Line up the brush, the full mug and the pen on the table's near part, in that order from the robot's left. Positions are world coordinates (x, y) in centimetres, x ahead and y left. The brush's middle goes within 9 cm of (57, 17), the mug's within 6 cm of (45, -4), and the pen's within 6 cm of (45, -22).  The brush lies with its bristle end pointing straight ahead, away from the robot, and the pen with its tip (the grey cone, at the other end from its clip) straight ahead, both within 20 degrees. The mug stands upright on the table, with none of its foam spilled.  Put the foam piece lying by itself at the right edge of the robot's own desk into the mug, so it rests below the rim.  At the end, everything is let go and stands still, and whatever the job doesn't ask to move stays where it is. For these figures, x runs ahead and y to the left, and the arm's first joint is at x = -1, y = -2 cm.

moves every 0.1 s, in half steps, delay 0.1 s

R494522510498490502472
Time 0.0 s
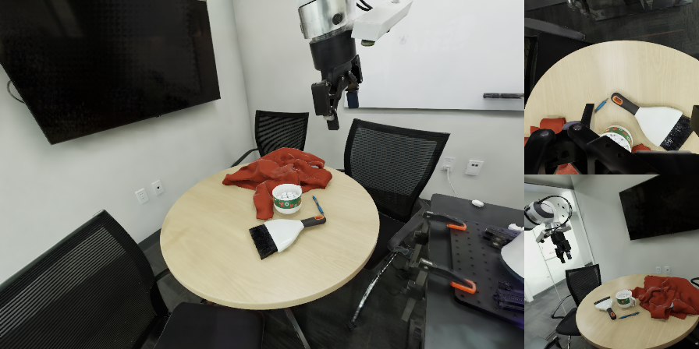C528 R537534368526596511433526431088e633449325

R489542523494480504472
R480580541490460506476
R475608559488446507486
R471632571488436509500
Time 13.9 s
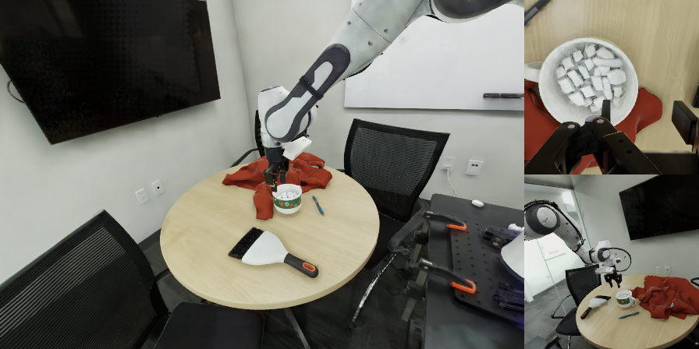C528 R499607423500600500443500418060e584480365

hold
hold
hold
hold
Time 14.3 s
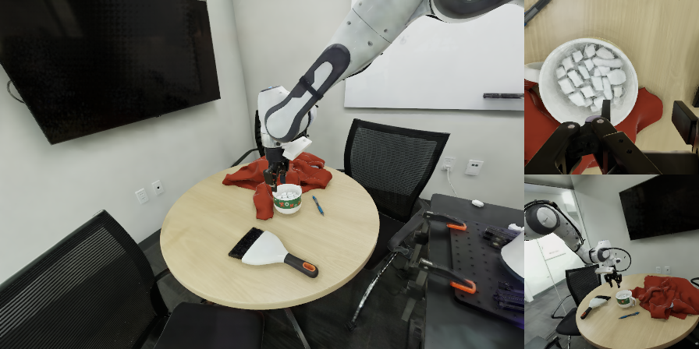C528 R499607423500600500442500418060e584480365

hold
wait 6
R502520498500500500480
R502538496500500500480
R502558496500500500484
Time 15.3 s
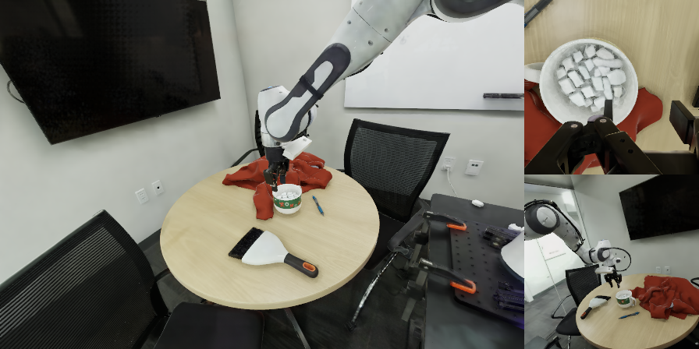C528 R500607423501600500442500418046e584481366

R496572500500500502494
R490576504
R486576507
R484566509
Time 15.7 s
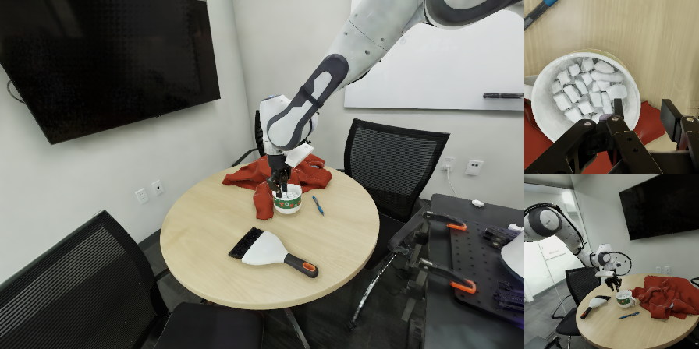C528 R502616421503600499442500418040e582483367

R482558509
R480542511502500506500
R479528513502500506500
R479518513502500506500
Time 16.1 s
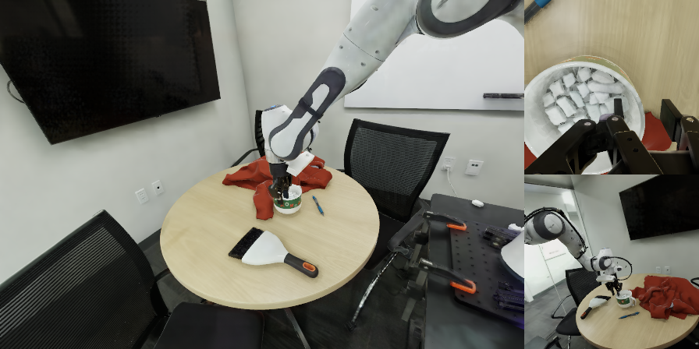C528 R503621421503600499442500418040e580486368

R477514513502500506500
R477514513502500506500
R479514513502500506500
R482514511
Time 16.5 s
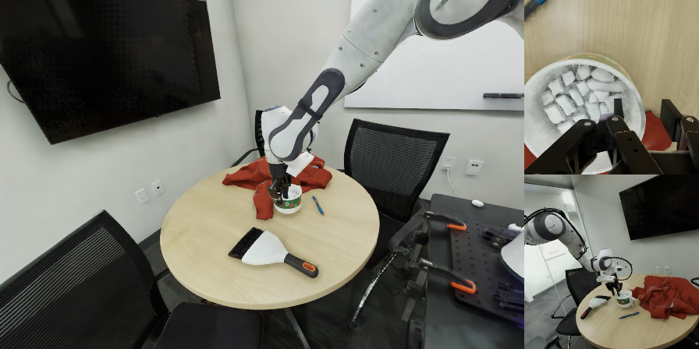C528 R501621422502600499442500418040e580487368

R486512507
R492508504
R496502502
hold
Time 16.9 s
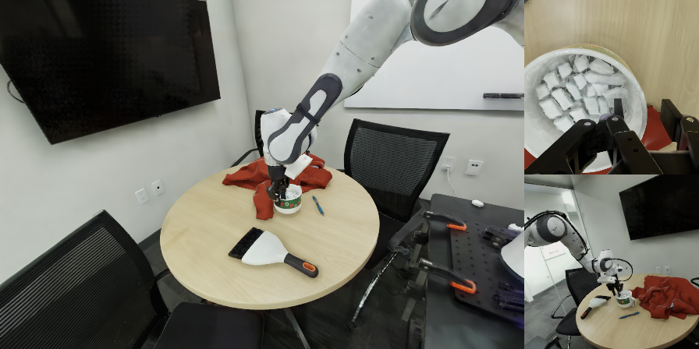C528 R500624423500600500442500418040e579489369

R502496500
R502496498
R504496498
R504496498
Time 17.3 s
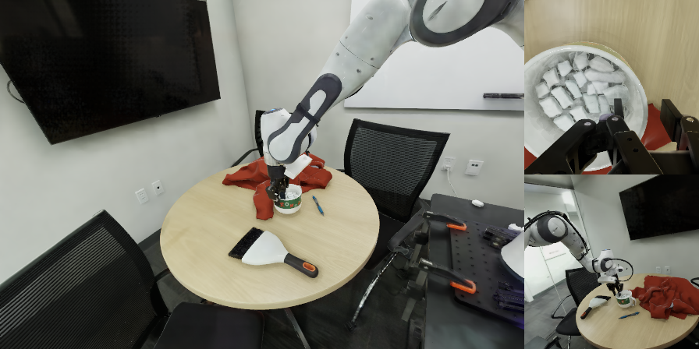C528 R499623423500600500442500418040e579489369

R504496498
R504496498
R504496498
R504496498
R504496498
R504496498
R504496498
R504498498
R504498498
R506500498
R506500498
R504500498500498498460
R504500498500498498460
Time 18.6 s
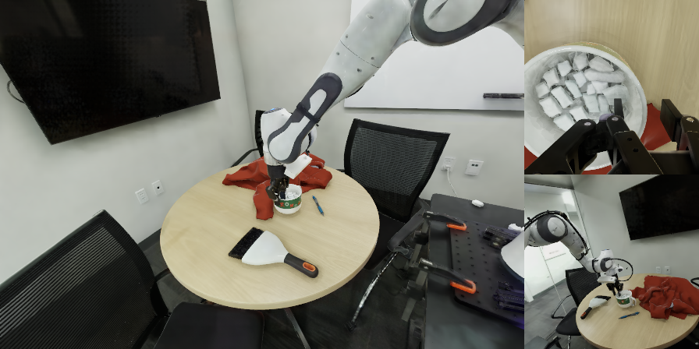C528 R500623423500600500442500418036e579489369

R502500498500498498464
R502500498500500500474
R500500498500500500484
R500500500500500500493
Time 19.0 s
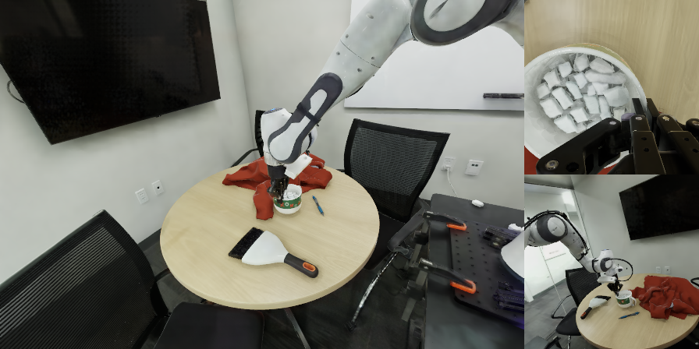C528 R500623423500600500443500418006e579488369

R502502498500500500495
R502502498500500500495
R502502498500500500495
hold
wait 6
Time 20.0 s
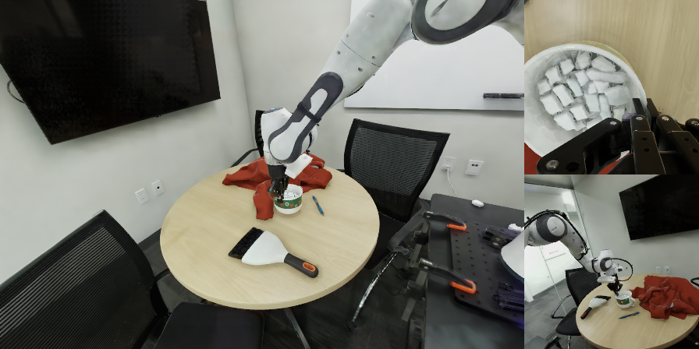C528 R500623422500600500443500418006e580487368

hold
R502476498
R504448494
R527428471
R544408452
R565410431
R580420416
